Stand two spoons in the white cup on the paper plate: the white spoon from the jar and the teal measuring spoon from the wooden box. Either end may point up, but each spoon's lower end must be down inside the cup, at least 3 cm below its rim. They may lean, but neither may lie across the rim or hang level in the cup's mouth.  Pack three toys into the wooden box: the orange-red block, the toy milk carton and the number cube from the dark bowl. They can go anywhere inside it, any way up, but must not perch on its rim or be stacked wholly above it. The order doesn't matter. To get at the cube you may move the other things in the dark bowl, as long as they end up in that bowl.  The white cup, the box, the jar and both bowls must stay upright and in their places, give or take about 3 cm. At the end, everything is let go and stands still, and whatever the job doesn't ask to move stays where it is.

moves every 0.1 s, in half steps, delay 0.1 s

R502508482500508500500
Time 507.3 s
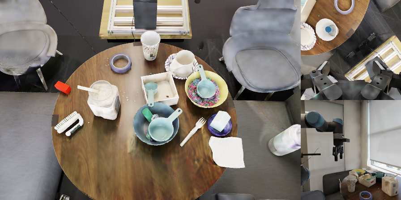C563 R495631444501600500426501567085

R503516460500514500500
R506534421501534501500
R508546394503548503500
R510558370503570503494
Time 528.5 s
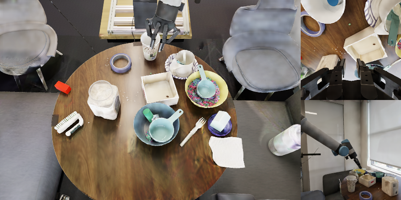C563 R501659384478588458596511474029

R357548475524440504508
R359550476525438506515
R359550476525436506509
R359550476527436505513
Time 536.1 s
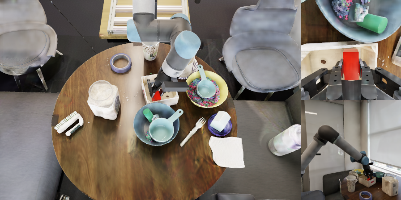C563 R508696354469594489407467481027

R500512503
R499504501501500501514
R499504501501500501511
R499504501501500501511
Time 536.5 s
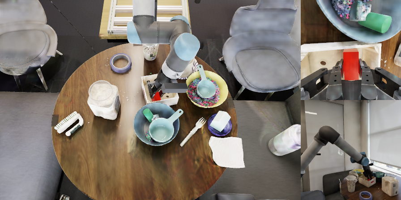C563 R507697354468594490408467481034

hold
hold
hold
hold
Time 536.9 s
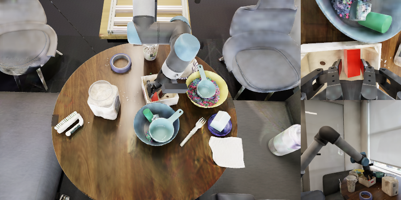C563 R507697355468594490408467481038

R501482501
R501464501
R500434500
R499418499
R497410469497494486500
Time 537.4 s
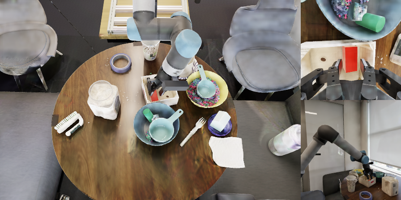C563 R508691355468594491408467481038

R496414442496490473500
R495442409495484458500
R494466400493482453500
R491498399493482453500
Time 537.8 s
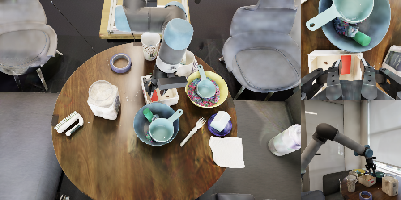C563 R508679345486598487405483475038

R490512409493484459500
R491526436497490472500
R495530455497494480500
R496522482500498492500
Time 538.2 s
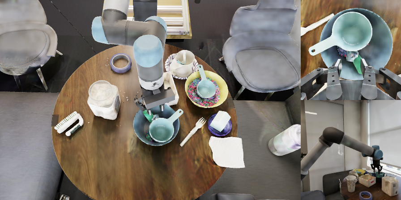C563 R507682330510598484406505466038

R496508490
R494498497
R494496497
R496498499
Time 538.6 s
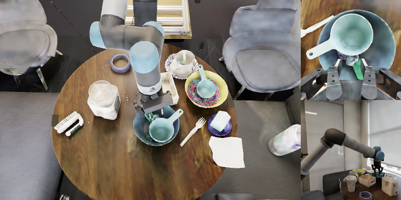C563 R507684328513598485406507466038

R496498499
R496498499
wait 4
R503512497494502503500
R506528494491504506500
R509542494491504506500
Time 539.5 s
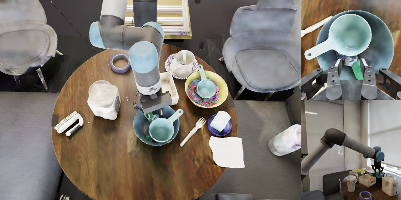C563 R506685328512598483406506466038

R510546493496502504500
R510550493
R510552493
R510544496
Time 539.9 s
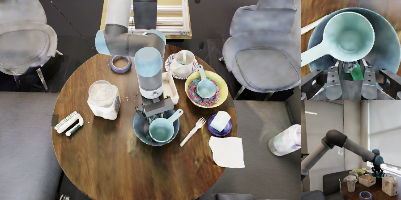C563 R507693326510597479405502468038

R509534497
R507520499
R506512500
R506504500
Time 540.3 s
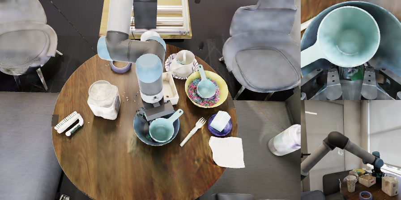C563 R508697325510597479405503468038

R506504500
R507504501500500500462
R504504501500500500462
R501502501500500500465
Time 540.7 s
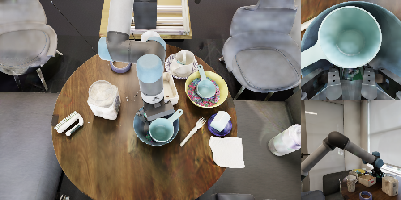C563 R508698325510597479405502468028

R501502501500500500472
R501502501500500500472
R501500501500500500472
hold
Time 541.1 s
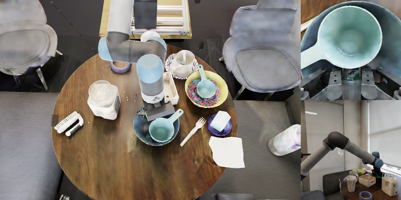C563 R508698325510597479405502468028

hold
R499484504
R497466508
R494448511
R493440513
